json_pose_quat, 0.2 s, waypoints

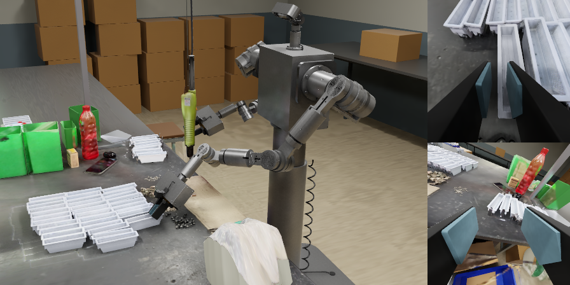R 312 -406 135, 93 1 -37, 13 -95 30, 52. L 620 179 51, 70 12 -71, 16 -99 -1, 17. Camera 942 1678 871, -32 -88 -34, -94 34 0
{"right": {"position": [0.312, -0.406, 0.135], "rotation": [0.088, 0.817, 0.137, 0.554], "gripper": 0.052}, "left": {"position": [0.620, 0.179, 0.051], "rotation": [0.034, -0.921, -0.075, -0.381], "gripper": 0.017}}

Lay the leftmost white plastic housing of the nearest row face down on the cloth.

{"right": {"position": [0.312, -0.406, 0.134], "rotation": [0.088, 0.817, 0.136, 0.553], "gripper": 0.050}, "left": {"position": [0.621, 0.180, 0.044], "rotation": [0.030, -0.921, -0.081, -0.380]}}
